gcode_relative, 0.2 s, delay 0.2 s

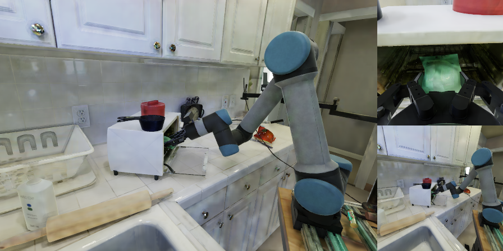R 631 48 107, 84 22 -50, 25 -97 0, 71. Camera 232 743 440, 38 -88 -30, -91 -41 5

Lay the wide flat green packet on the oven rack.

G91 G1 X6.4 Y1.7 Z-1.4 A0.0 B0.0 C0.0 S56.6
